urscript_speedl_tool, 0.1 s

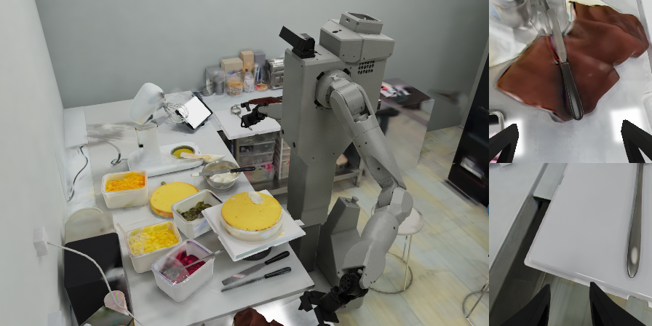R -1 1233 2199, -46 71 53, 78 5 62, 33. L 201 1200 857, -60 80 -2, -25 -17 95, 88. Camera 1321, 0 56 83, 100 0 0

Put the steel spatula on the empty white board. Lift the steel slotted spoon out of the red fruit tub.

speedl(in_tool([-0.083, -0.104, -0.069, 0.20, -0.16, -0.16]), a=5) # right
rq_move(158) # right
speedl(in_tool([0.069, 0.121, 0.029, -0.11, 0.00, 0.05]), a=5) # left
rq_move(1) # left
